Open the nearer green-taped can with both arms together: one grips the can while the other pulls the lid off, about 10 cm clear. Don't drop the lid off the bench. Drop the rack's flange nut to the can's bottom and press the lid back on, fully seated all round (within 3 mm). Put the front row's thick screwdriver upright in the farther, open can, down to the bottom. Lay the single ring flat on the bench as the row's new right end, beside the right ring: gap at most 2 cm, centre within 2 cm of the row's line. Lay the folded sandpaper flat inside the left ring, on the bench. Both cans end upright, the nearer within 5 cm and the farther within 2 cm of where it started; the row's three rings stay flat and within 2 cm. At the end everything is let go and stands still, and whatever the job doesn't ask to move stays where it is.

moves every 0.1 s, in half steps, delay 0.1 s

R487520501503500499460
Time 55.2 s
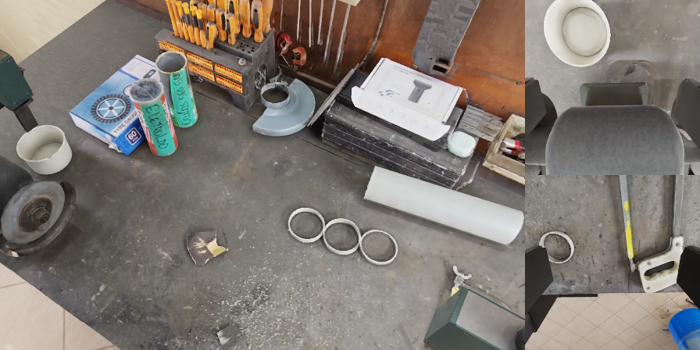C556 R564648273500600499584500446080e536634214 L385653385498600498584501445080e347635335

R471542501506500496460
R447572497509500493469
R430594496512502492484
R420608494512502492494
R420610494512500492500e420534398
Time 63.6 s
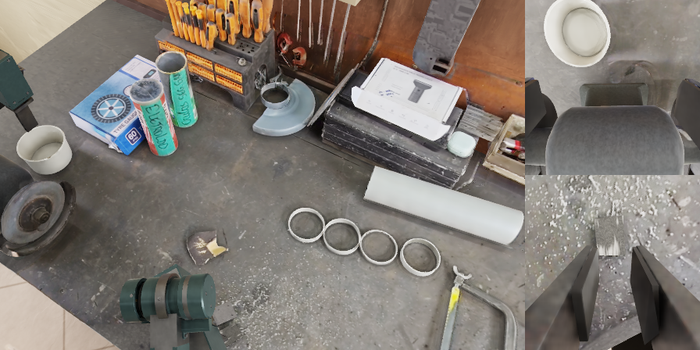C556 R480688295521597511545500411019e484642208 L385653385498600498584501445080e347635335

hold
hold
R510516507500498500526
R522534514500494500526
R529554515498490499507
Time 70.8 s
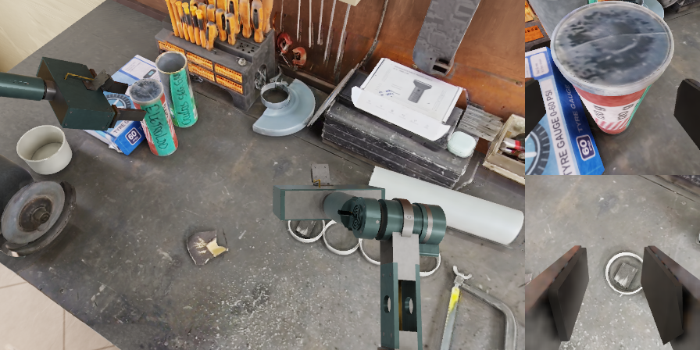C556 R521664350490580559599509506033e535629225 L438666406566562542554500416080e336645311

L529530519
L517512512
L504502502
hold
hold
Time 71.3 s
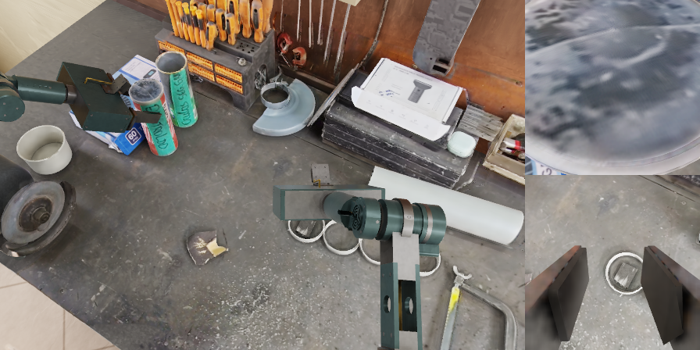C556 R521664350490580559599509506033e535629225 L441669408566562542554500416080e340645313

hold
hold
R500500500500500500540 L502500501503500499479
R500500500500500500540 L500500500503500499479
R500500500500500500526 L501500498500500500492
R500500500500500500507 L499500502500500500494
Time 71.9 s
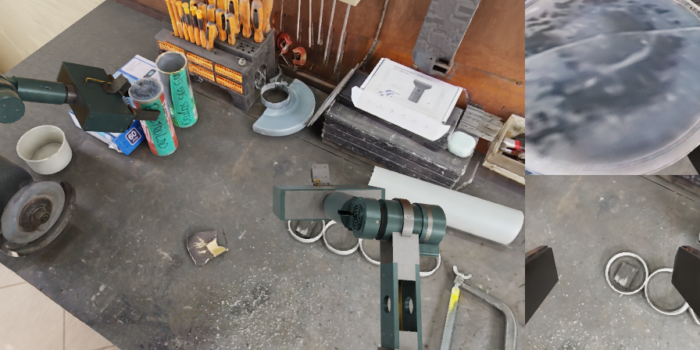C556 R521664350490580559599509506075e535629225 L442669408566561543553501415066e339645313

R480496507504496500500 L500494500500504500494
R461494514508492501500 L502486496502510501494
R429490528513486501500 L502488494506524502504
R405486538518484499500 L504496491507538505500
R394484539522482501500 L505496489509552508500
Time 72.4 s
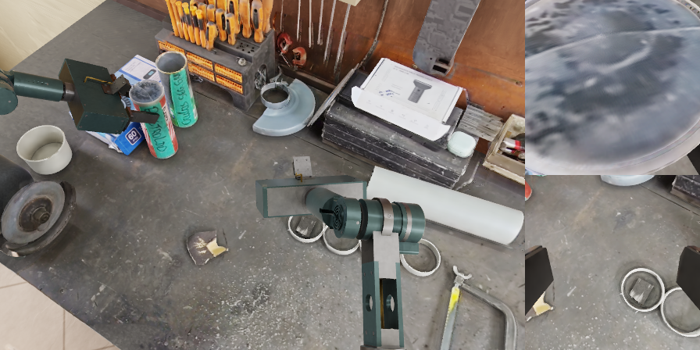C556 R508661356484573566599508515079e531630226 L443669405572563531538503407066e334641323

R386482542523480501500 L504496491513562510500
R385482544522480501500 L503494493513564510500
R385482544522478501500 L503496493510562511500
R385482544522478501500 L503494493510562513500
R385482544522480501500e443498526 L506494492511562516500
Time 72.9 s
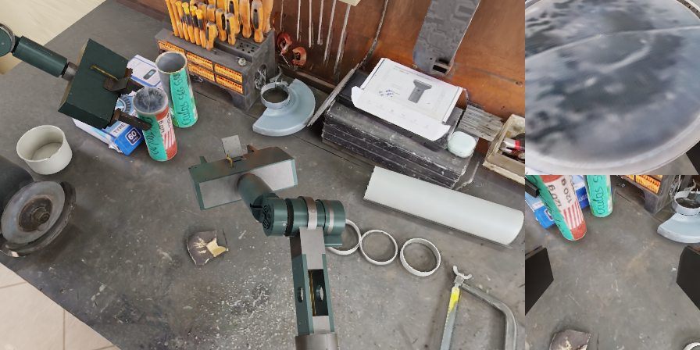C556 R481657366472560575594503533079e521632230 L444668401574568496483512402066e328628346

R391482540521482502500e448496525 L508496491510562517500
R399484537519484502500 L509498489508562517500
R428492526513488499500 L511496490506558516500
R454494515508492501500 L512494492506552516500
R479496508504496500500 L507496494505538513500
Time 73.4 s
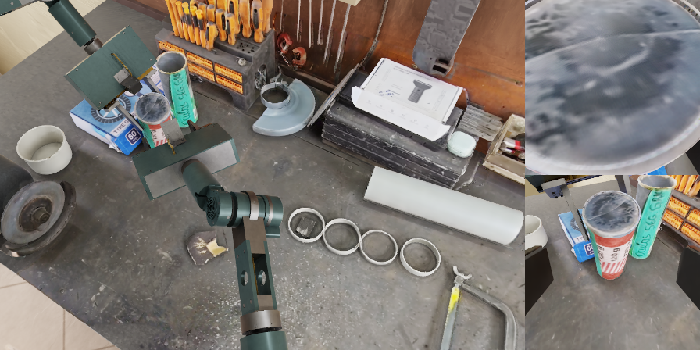C556 R457653375460546579589498546079e510630236 L446668397550579465431513429066e345610364

R495500502 L506496496502524510500
Re513494506 L505498498500510504500
Re513494506
hold
hold
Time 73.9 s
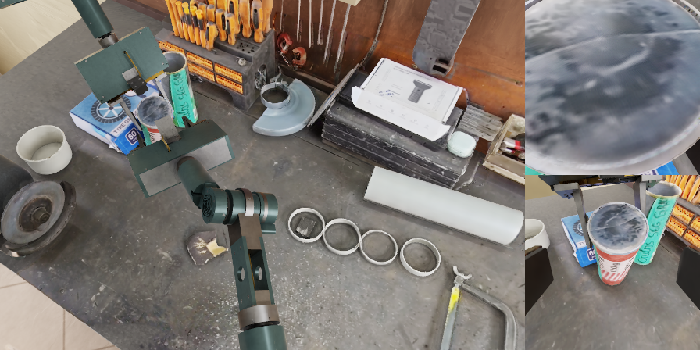C556 R455653376459545579588496547079e511629238 L447668396539582459420509441066e356602367

hold
hold
R490502522
R481506544
R470508565
R462516577
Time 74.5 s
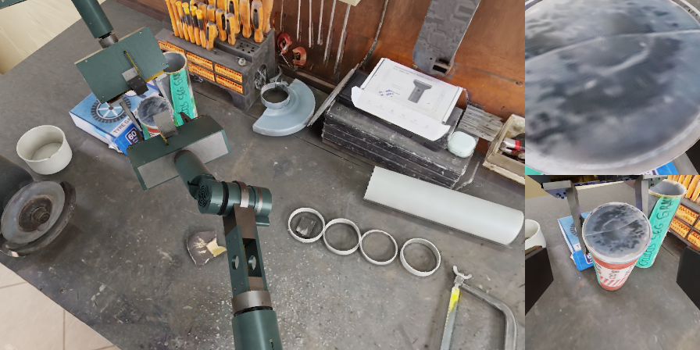C556 R452656384460546579588497547079e507624244 L447668396539582459420509441066e356602367

R467516562
R474514539e471450546
R488508519e490472524
R498502506
hold
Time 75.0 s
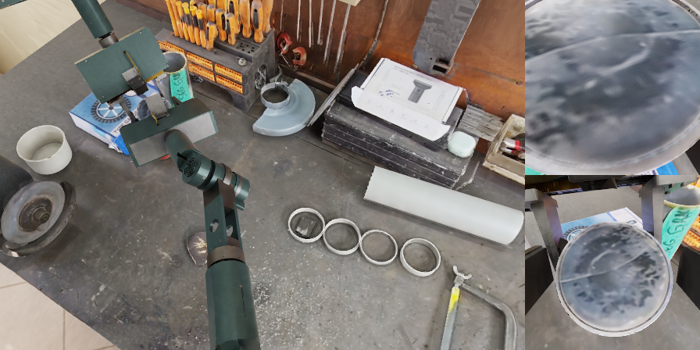C556 R447658394459546579588497547079e500614254 L447668396539582459420509441066e356602367

hold
hold
hold
R500498500500500500483
R500498500500500500483
R500500500500500500492
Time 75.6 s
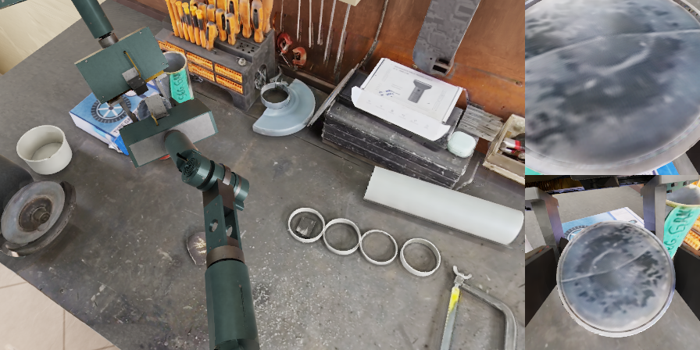C556 R447658394459546579588497547071e501614254 L447668396539582459420509441066e356602367

R500500500500500500492
R502490496500500500492
R503478493e533498499
R513478480e549510488
R521488467
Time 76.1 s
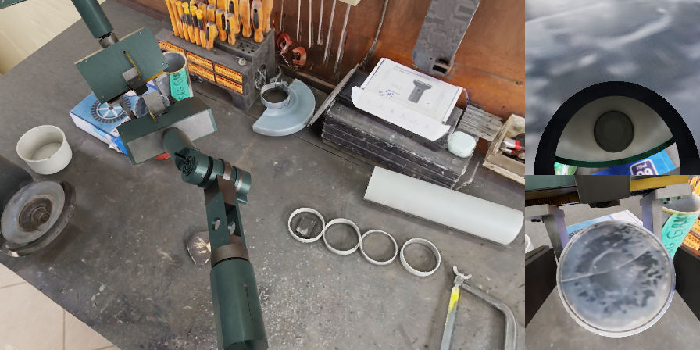C556 R448655393459545580588497547071e504615253 L447668396539582459420509441066e356602367

R531474454
R532460442
R534446441
R532438440
R525450456
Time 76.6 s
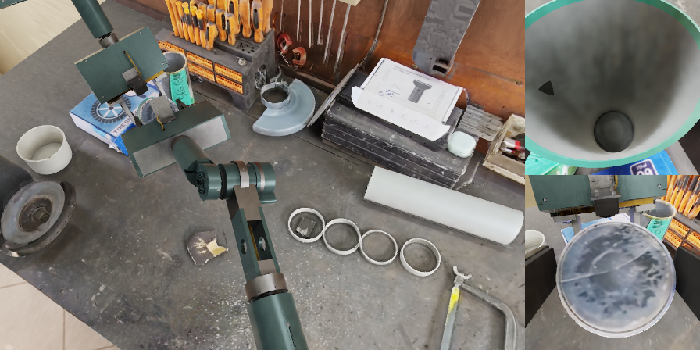C556 R454644379459545579588497547071e518621244 L447668396539582459420509441066e356602367

R517468470
R508486486
R503496497
hold
hold
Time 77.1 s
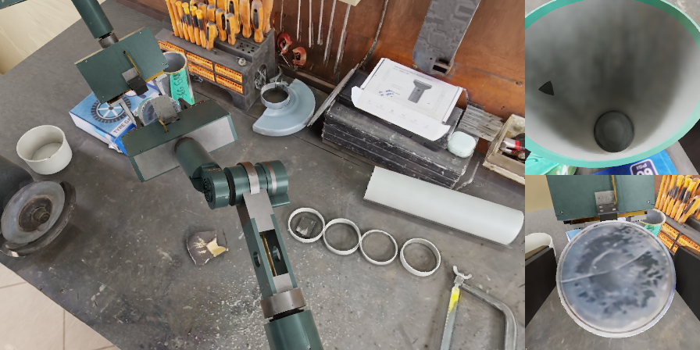C556 R457638374459545580588496547071e523623241 L447668396539582459420509441066e354604366

hold
R513516501494502499490 L499498502500490496500
R523534501490504498490 L498498506499478493500
R544560504483510495490 L493502512497462488500
R559582504475512492490 L492500514495448482500
R563594505475512492490 L487502514493442482500
R563598505475514492490 L487502514493438482500
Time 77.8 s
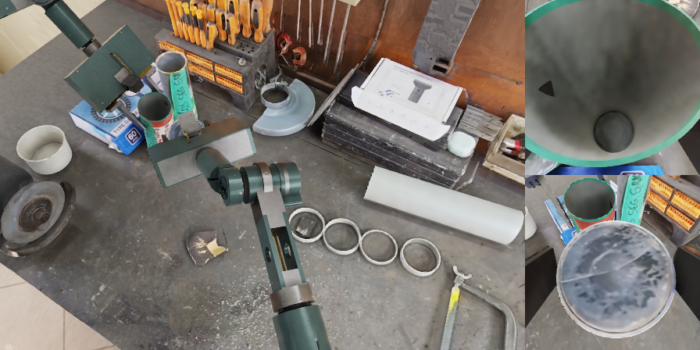C556 R468654374467559574591499541071e523622242 L446668399559576473446513417066e340615360

R551606502479512493490 L487504514492438483500
R538608503485508495490 L488502512494438484500
R521612502491504496490 L487508510490438487500
R506618501 L491504511490438487500
R499602497 L493504510490438489500
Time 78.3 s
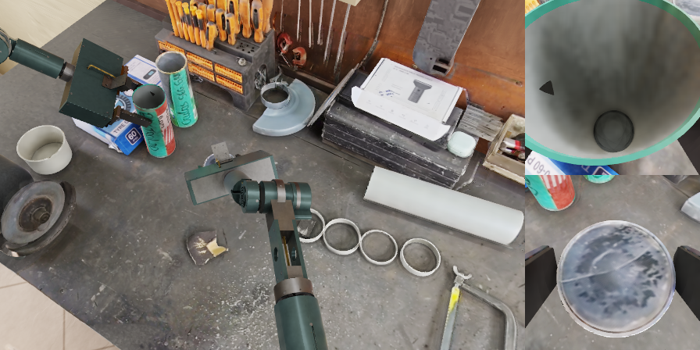C556 R479683376477570567594499534071e519621245 L443668404575566511505510401066e326632340

R499584497 L492506508489438491500
R498560499 L498502506491450492500
R499542497 L501500503492460492500
R498520499 L500508504495476496500
R498504499 L500516500499490497500
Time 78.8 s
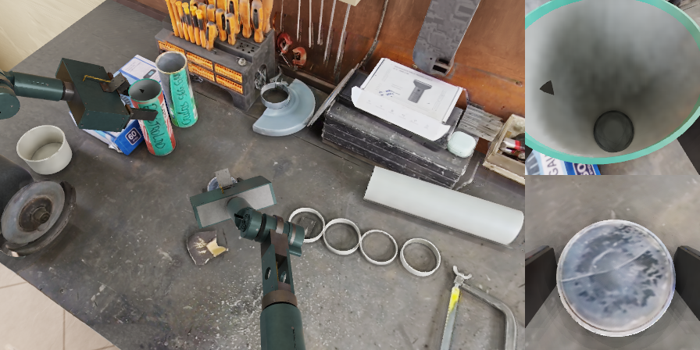C556 R479701375477571566594500534071e511621247 L442669407567562541552501414066e335644317

L500510500
L501504498
hold
hold
R500500500500500500514 L500500500500500500515
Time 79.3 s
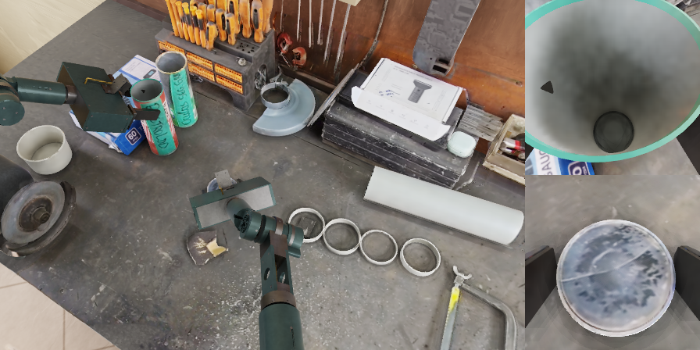C556 R478701375476571566594500534071e511621247 L442669408567561543554501416066e337644315

R500500500500500500509 L500500500500500500515
R500478500 L500478500500500500506
R500458500 L500456500
R510426507504496502500 L502428501
R521402511507492503500 L501410503
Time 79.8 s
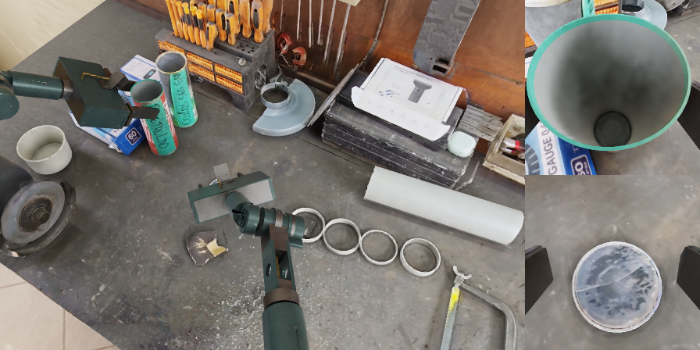C556 R478692375475571566594501535080e516621246 L441662407566562542554500416080e339644316

R541394522515482506500 L516420509503498499500
R555396530518474510500 L527440514507494499500
R566398533518474510500 L554468521512488498500
R563394536519474511500 L576492531515482500500
R557402533518476510500 L598502536517478501500
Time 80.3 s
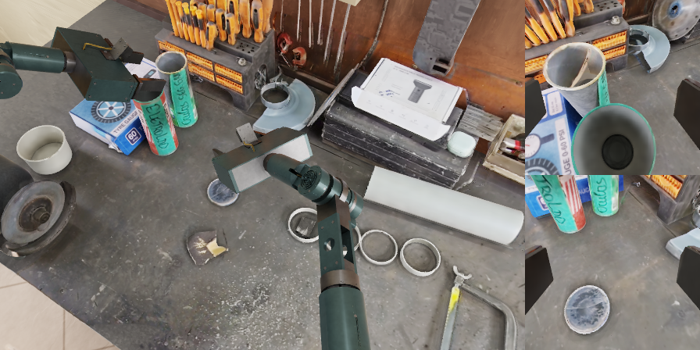C556 R491664383454556568583501556080e526615248 L451650413561558554562508422080e351641319

R555406530518478510500 L611506541520474500500e591476500
R541430522512484507500 L613510540520476498500e585468515
R525454517507490505500 L608512542522478501500
R509478508503494503500 L586528548513484501500
R503492503 L570540550506492501500e545452563
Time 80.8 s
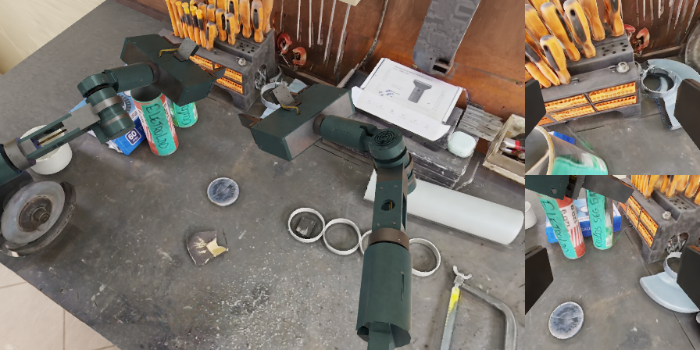C556 R500648388442547566575500566080e528605255 L476653424549547574576519438080e372635319

L537538544e510462572
L517524536
L508510517
L502502505e496494514
Le493498510
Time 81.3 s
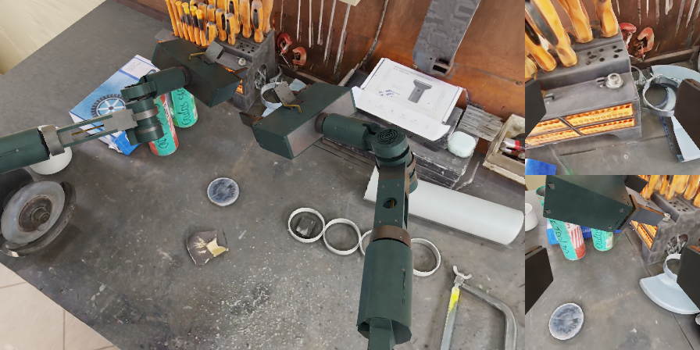C556 R500648388441547566575500566080e528604256 L484660432546546576578520440080e378627329

hold
hold
hold
L510508513500500500460
L519518528500500500460
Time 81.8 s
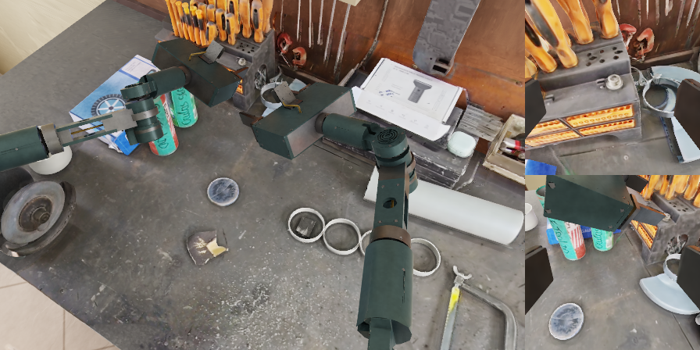C556 R500648388441547566575500566080e528604256 L484661433546546576578520440059e379625332

L522522540500498500467
L527524544500498500481e532432562
L521518533502500501493e522440555
L509510525
L505510513
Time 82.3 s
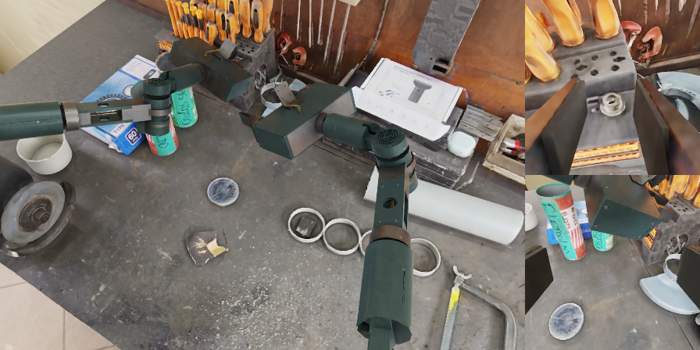C556 R500648388441547566575500566080e528604256 L489667442546545577578520441028e384614341

L500500500
hold
hold
hold
hold
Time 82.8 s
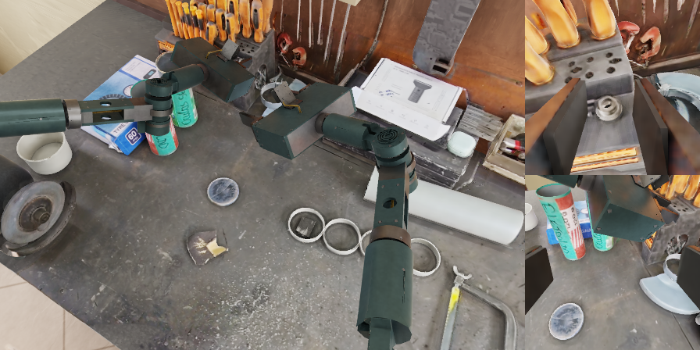C556 R500648388441547566575500566080e528604256 L491666441546545576578521441027e384615341

hold
L488488482501500498517
L479474463501500498517
L474478458498500499505
L476478464e454536495
L488484482e470514509
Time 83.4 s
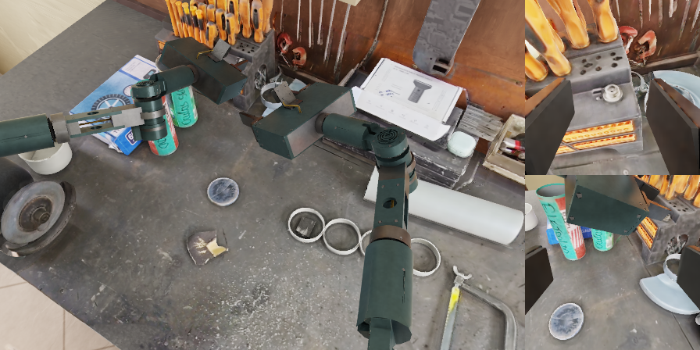C556 R500648388441547566575500566080e528604256 L485660434546545576579519441044e378622337

L498498495
hold
hold
hold
hold
L510512517500500500482
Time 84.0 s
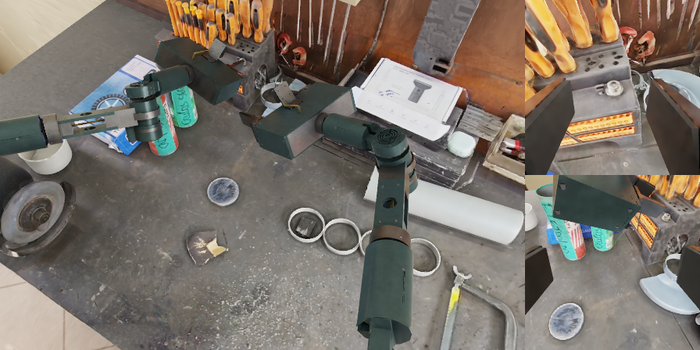C556 R500648388441547566575500566080e528604256 L485660434546545576578520441044e377622339

L520526535500500500482
L521530542500500500493
L523524538
L514518523e532446531
L500500500500500500500
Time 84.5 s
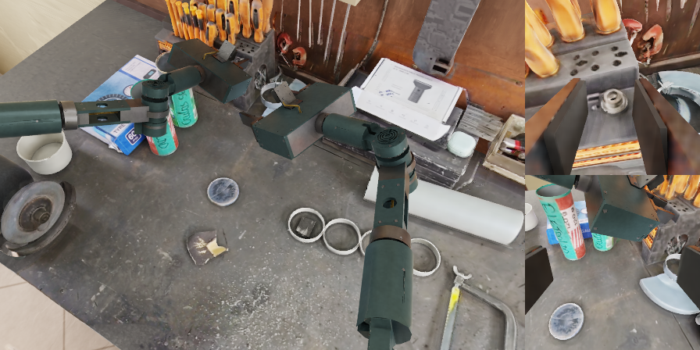C556 R500648388441547566575500566080e528604256 L490667440547545576578519440027e383614343

L500500500
L499506497
hold
hold
hold
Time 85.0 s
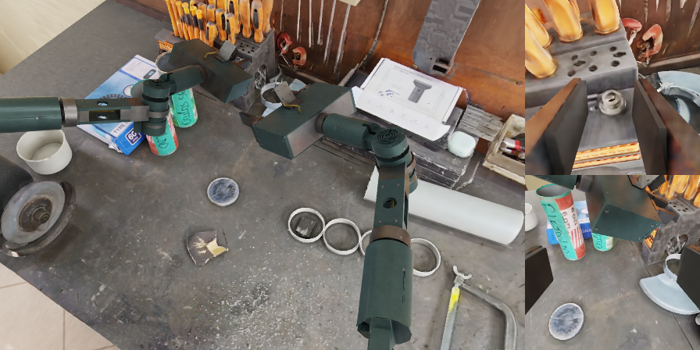C556 R500648388441547566575500566080e528604256 L490667441547545576578519441027e383613344

L494494489
L489486480
L497494492502500501500
L505502513
L508506517501500503500e519466521
L509506515e517464521
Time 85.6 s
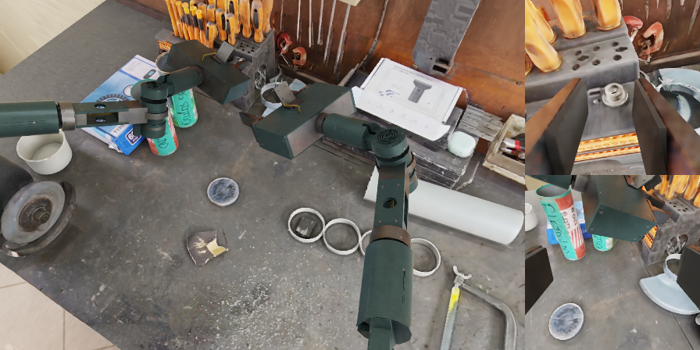C556 R500648388441547566575500566080e528604256 L489667440546545576578520441027e382614344

L504506511
L501508507
L502510505
L500500500500500500500
L500500500500500500500
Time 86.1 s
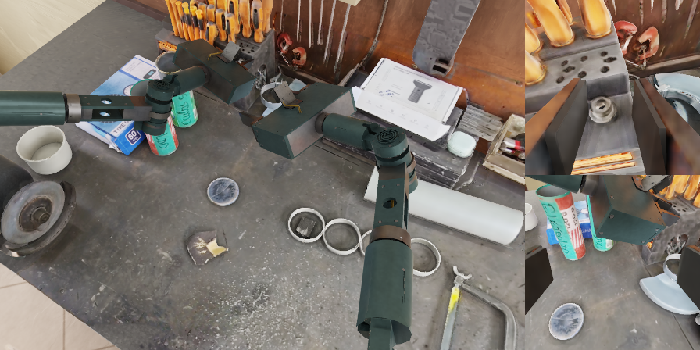C556 R500648388441547566575500566080e528604256 L491666442547544577577521441027e385609346

L497512501
L497506503
hold
hold
L494492489
L487484479
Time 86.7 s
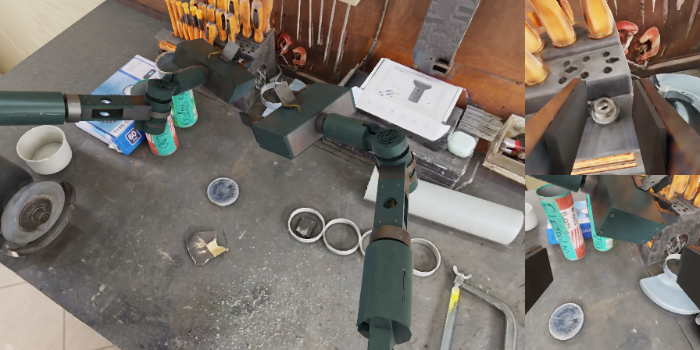C556 R500648388441547566575500566080e528604256 L490667441547545576578521441027e385610346

L491496496503502503500
L499508517506504507500
L504508517
L500500500
L500500500500500500500
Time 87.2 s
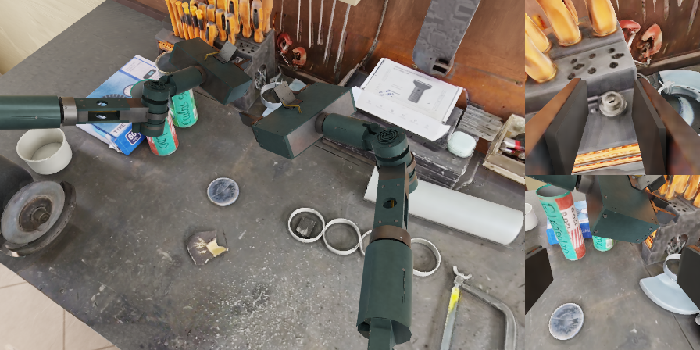C556 R500648388441547566575500566080e528604256 L490666440547543577576523440026e382612346

L495502507
L498490499
Le496504500
hold
hold
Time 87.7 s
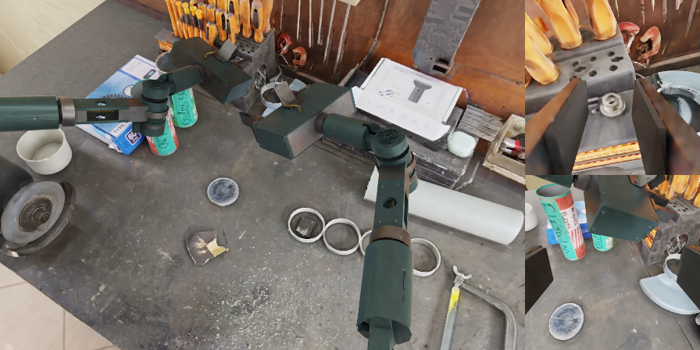C556 R500648388441547566575500566080e528604256 L490666441547544577576523440026e381614345

hold
L495492491
L488484482
L496498494496498498500
L506512511494496498500
L510514517
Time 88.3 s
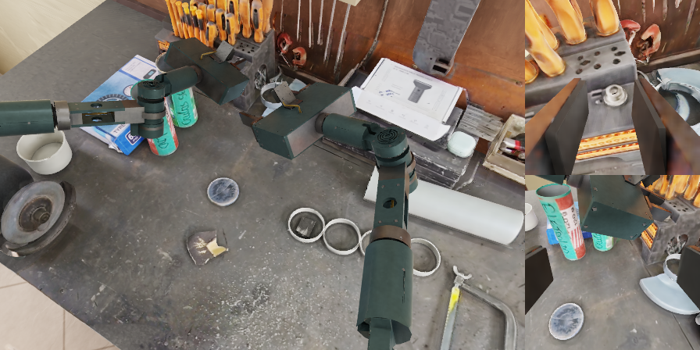C556 R500648388441547566575500566080e528604256 L488666440546545576577522440026e379615345

L512512514499500497500e523464517
L506512511e515470515
L504508506
L503508503
L502508505
